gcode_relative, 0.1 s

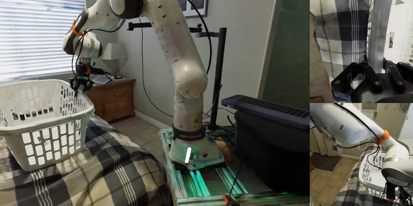R 524 -399 198, 25 9 -97, 78 58 25, 34. Camera 188 656 513, -9 -94 -34, -100 9 0

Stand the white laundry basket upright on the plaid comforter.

G91 G1 X1.0 Y0.2 Z0.7 A0.1 B-0.2 C-0.1 S73.3
